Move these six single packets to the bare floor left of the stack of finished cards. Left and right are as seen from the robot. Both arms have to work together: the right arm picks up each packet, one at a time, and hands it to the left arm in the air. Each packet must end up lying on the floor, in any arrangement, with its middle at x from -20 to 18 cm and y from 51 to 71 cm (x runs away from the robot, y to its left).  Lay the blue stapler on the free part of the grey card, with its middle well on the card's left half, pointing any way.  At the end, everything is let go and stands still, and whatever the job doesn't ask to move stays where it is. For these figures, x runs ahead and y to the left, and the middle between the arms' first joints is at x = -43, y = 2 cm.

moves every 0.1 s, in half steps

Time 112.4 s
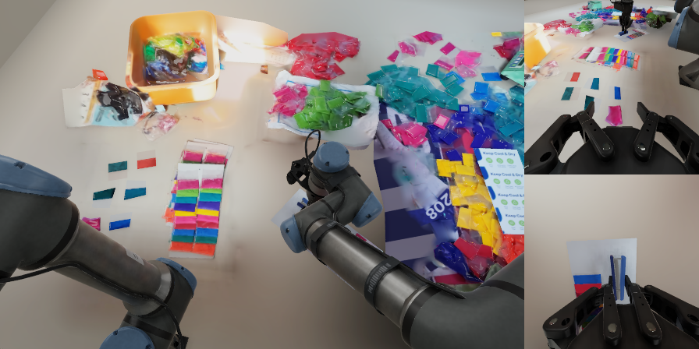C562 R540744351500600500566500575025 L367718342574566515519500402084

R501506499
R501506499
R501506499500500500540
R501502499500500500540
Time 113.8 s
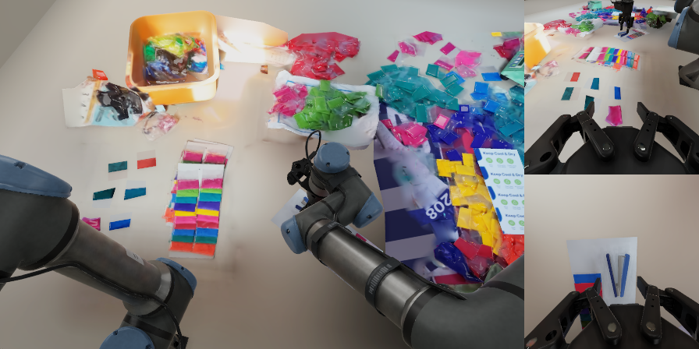C562 R540742351500600500566500575078 L367718342574566515519500402084

R499388501500500500517
R500390500
R500390500
R500390500
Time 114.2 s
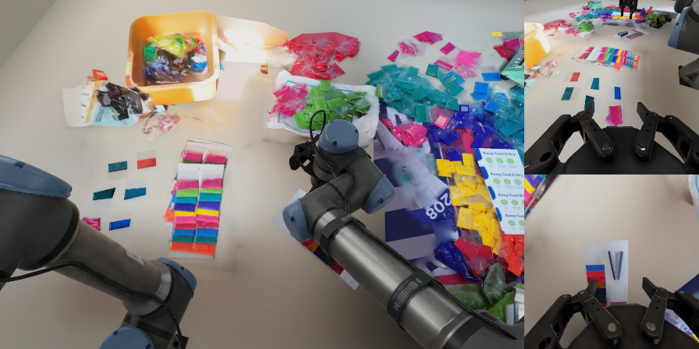C562 R540722351500600500566500575087 L367718342574566515519500402084

R500430500
R500470500
hold
hold
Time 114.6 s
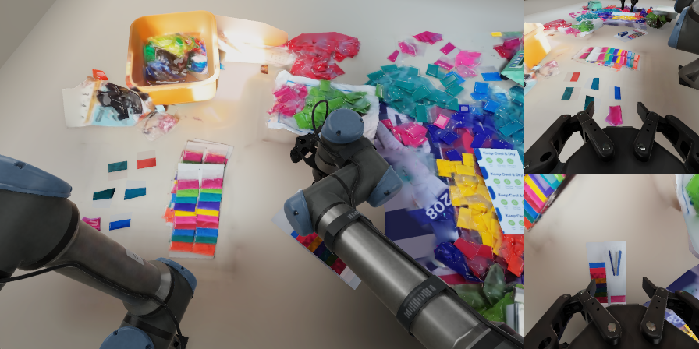C562 R540715351500600500566500575087 L367718342574566515519500402084

hold
hold
hold
hold
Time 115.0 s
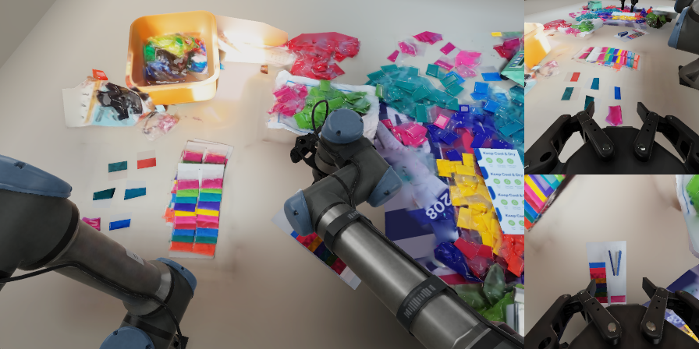C562 R540715351500600500566500575087 L367718342574566515519500402084

hold
hold
hold
hold
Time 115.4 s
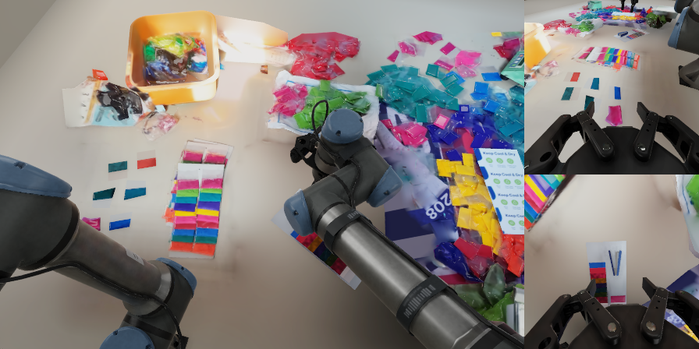C562 R540715351500600500566500575087 L367718342574566515519500402084

hold
hold
hold
hold
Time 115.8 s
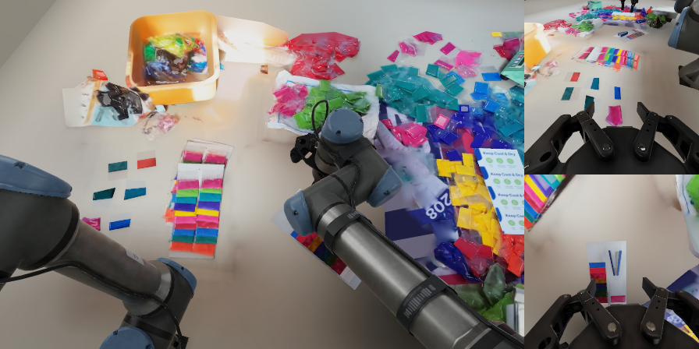C562 R540715351500600500566500575087 L367718342574566515519500402084

done
